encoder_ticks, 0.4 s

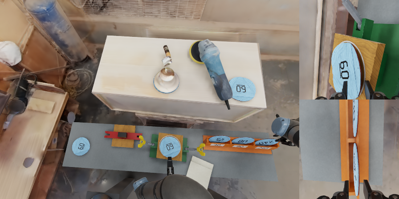R joints -105 -116 -119 -46 87 -105, 400 -592 848, -20 0 -98, 98 -1 -20, 26. L joints -152 -152 -141 58 136 -325, 245 0 811, 82 0 -58, -57 -13 -81, 30. Camera 252 84 1770, 35 5 -94, 6 -100 -3
849,729,690,1529,3039,857,26,322,313,441,2703,3597,-1645,30

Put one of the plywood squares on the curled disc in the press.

849,729,690,1529,3039,857,26,302,363,415,2660,3608,-1668,30
